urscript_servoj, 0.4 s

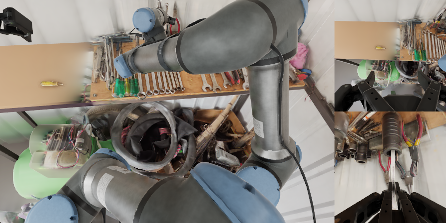R joints -57 -124 -98 -7 41 -139, 785 -132 201, 78 -39 -50, 45 89 1, 8. L joints -44 -53 -111 -85 70 40, 372 311 428, 49 0 -87, 2 -100 1, 88. Camera -60 34 757, 51 -15 -85, -16 -98 7
servoj([-0.9889, -2.1635, -1.7112, -0.1265, 0.7165, -2.4288]) # right
rq_move(231) # right
servoj([-0.7716, -0.9220, -1.9348, -1.4808, 1.2146, 0.6941]) # left
rq_move(0) # left

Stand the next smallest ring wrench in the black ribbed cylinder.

servoj([-0.9880, -2.1926, -1.7236, -0.0882, 0.7148, -2.4280]) # right
rq_move(255) # right
